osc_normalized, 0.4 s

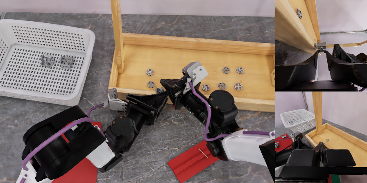R 388 -66 137, 74 68 -2, 68 -74 0, 0. L 369 -63 77, 89 -45 -3, 2 -2 100, 31. Camera -23 -3 841, 47 2 -88, 3 -100 0

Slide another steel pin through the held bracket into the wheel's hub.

[0.004, -0.012, 0.003, 0.000, 0.000, 0.000, 1.00, 0.000, 0.000, 0.000, 0.000, 0.000, 0.000, 1.00]
